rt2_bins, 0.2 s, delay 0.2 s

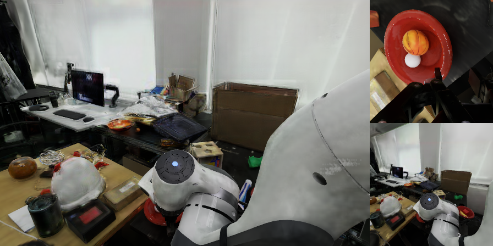R 603 327 130, 40 -24 -88, -76 45 -47, 40. Camera 252 576 620, 70 -61 -37, -66 -75 1

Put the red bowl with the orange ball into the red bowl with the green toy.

0 128 128 128 128 128 128 139
